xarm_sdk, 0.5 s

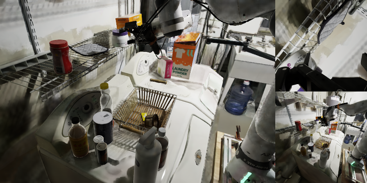R 707 -154 396, 92 14 -35, 18 65 74, 84. Camera 266 665 639, 33 -78 -52, -91 -41 4
arm.set_servo_cartesian([706.5, -153.9, 396.5, 115.6, 34.8, 114.2])
arm.set_gripper_position(850)

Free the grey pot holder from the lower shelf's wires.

arm.set_servo_cartesian([706.6, -151.8, 397.9, 115.5, 34.7, 114.5])
